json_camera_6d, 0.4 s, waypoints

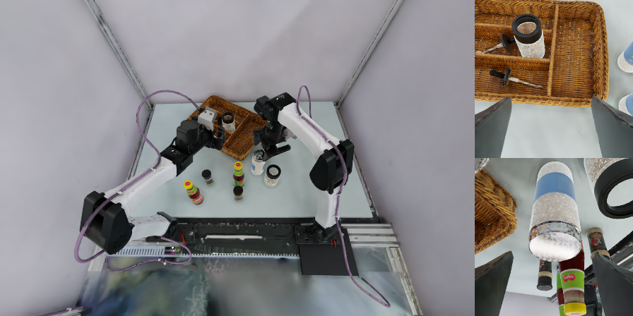R 103 -30 797, 2 51 86, 37 80 -48, 82. L -90 -104 788, 44 -55 71, 89 39 -25, 81. Camera 848, -2 -50 -87
{"right": {"position": [0.103, -0.030, 0.797], "rotation": [0.930, -0.326, 0.169, 0.367, 0.797, -0.480], "gripper": 0.082}, "left": {"position": [-0.090, -0.104, 0.788], "rotation": [0.143, -0.738, -0.660, 0.885, 0.394, -0.248], "gripper": 0.081}}

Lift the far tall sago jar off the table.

{"right": {"position": [0.098, -0.030, 0.805], "rotation": [0.927, -0.330, 0.180, 0.376, 0.813, -0.444], "gripper": 0.082}, "left": {"position": [-0.090, -0.103, 0.788], "rotation": [0.144, -0.739, -0.659, 0.885, 0.394, -0.248], "gripper": 0.082}}
